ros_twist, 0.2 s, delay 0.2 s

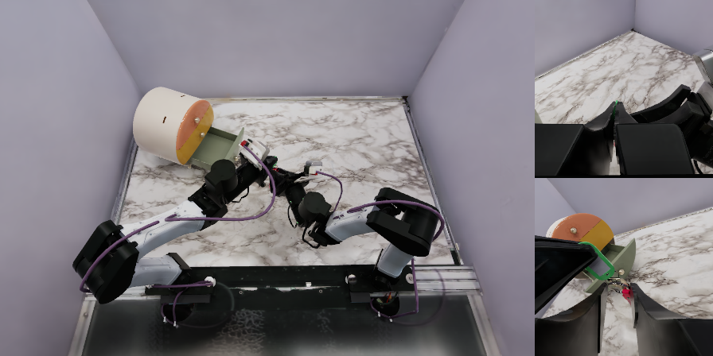R 293 8 188, 93 34 10, 35 -81 -48, 30. L 293 21 251, 70 -71 -1, -71 -70 0, 2. Camera -173 44 954, 50 -1 -87, -2 -100 0

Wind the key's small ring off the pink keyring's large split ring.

right_twist: {linear: {x: -0.014, y: -0.006, z: 0.004}, angular: {x: -0.29, y: -0.08, z: 0.44}}
right_gripper: {position: 0.020}
left_twist: {linear: {x: 0.000, y: 0.000, z: -0.002}, angular: {x: 0.00, y: 0.00, z: -0.25}}
left_gripper: {position: 0.000}
